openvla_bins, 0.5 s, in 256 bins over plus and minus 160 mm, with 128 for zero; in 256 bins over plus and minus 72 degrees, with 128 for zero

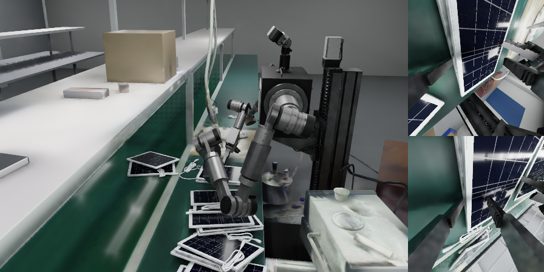R 90 140 1667, -38 90 -20, -9 -26 -96, 41. L 78 165 1541, 33 44 83, 8 -89 44, 88. Camera 728, 0 -94 -34

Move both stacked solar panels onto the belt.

128 118 125 120 128 129 112 128 128 128 129 128 129 244
